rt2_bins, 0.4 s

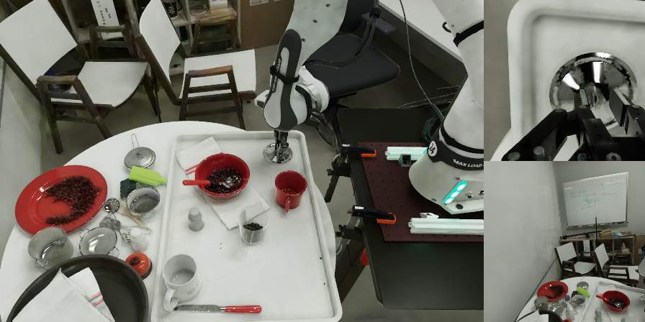R 359 -275 27, 0 1 -100, -14 99 1, 25. Camera 458 556 889, 2 -67 -74, -100 -3 0

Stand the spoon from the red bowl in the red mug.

0 128 128 128 128 128 128 179
